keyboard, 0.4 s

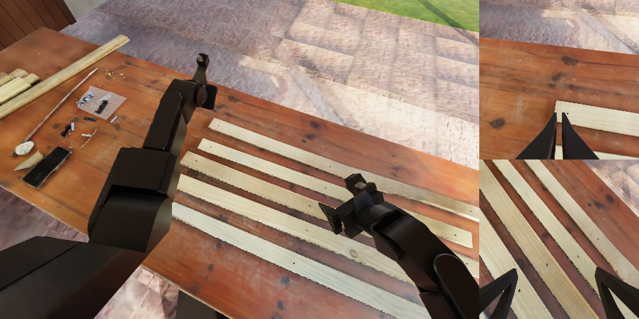R 242 504 183, -27 67 69, 85 -16 49, 83. L -99 489 518, 18 70 69, 96 2 -27, 5. Base. Camera 663, 0 87 50, 100 0 0

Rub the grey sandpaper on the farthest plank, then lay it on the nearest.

R> a21 r6 s91 k4 q13 l1 x6 L> d13 f4 w11 k2 e1 x5
